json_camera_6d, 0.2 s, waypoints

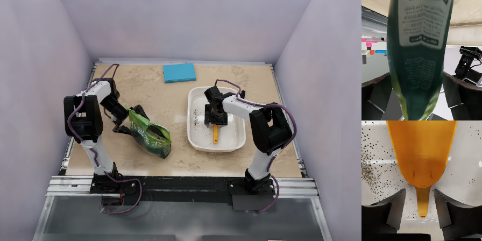R 171 23 1019, 3 25 97, 100 4 -5, 57. L -178 30 879, 66 67 34, 49 -73 48, 88. Camera 929, 0 -49 -87
{"right": {"position": [0.171, 0.023, 1.019], "rotation": [0.052, -0.968, 0.245, 0.998, 0.042, -0.045], "gripper": 0.057}, "left": {"position": [-0.178, 0.030, 0.879], "rotation": [-0.569, 0.145, 0.809, 0.493, -0.727, 0.477], "gripper": 0.088}}

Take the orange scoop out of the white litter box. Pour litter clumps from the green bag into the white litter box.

{"right": {"position": [0.173, 0.017, 1.021], "rotation": [0.048, -0.972, 0.228, 0.999, 0.043, -0.028], "gripper": 0.055}, "left": {"position": [-0.174, 0.032, 0.874], "rotation": [-0.541, 0.147, 0.828, 0.509, -0.726, 0.462], "gripper": 0.088}}
